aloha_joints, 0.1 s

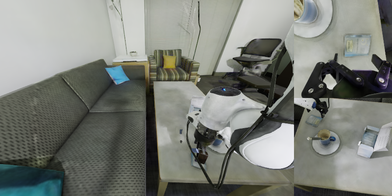R joints 17 76 1 -101 -29 176 -14, 461 193 44, -1 -3 -100, -85 52 0, 88. Camera 266 471 521, 83 -13 -54, -17 -99 -2
[0.297, 1.321, 0.015, -1.758, -0.504, 3.076, -0.243, 1.00]

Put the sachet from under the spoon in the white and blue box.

[0.309, 1.306, 0.013, -1.792, -0.527, 3.120, -0.207, 0.99]
